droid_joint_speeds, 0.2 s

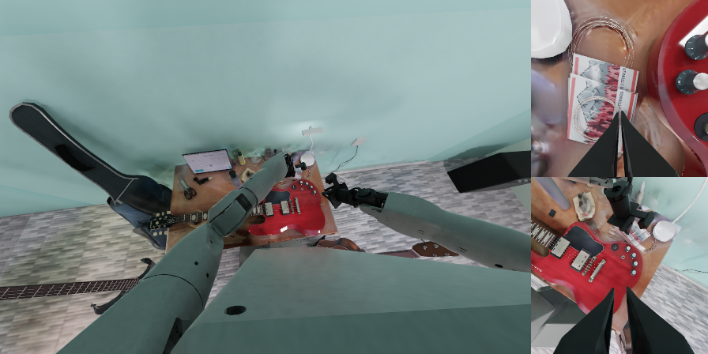R joints -1 -75 48 125 -62 -32 -16, 358 -239 239, 41 32 -85, 61 -80 -1, 18. L joints 31 1 -54 -46 -26 25 52, 549 -132 28, 0 -34 -94, -100 -3 1, 4. Torso joints -223. Base. Head 0 66. Camera 161 64 919, 39 -3 -92, -4 -100 1

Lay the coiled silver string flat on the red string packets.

[0.00, 0.00, 0.00, 0.00, 0.00, 0.00, 0.00, 0.80, 0.00, 0.00, 0.00, 0.00, 0.00, 0.00, 0.00, 0.82, 0.000, 0.000, 0.000, 0.00, 0.00, 0.00]
